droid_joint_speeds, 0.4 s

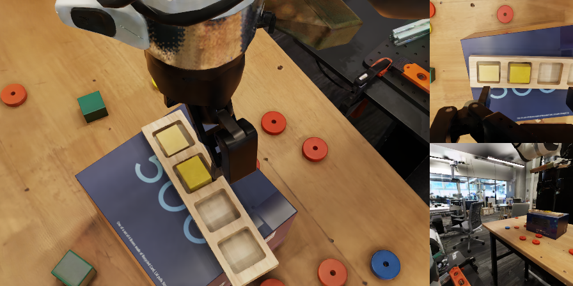R joints -4 12 -3 -99 0 111 4, 622 -70 215, 0 0 -100, 19 98 0, 82. Camera 765 106 642, -31 -33 -89, -74 67 1

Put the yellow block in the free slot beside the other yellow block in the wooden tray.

[0.00, 0.01, 0.00, -0.01, -0.01, 0.01, 0.01, 0.00]
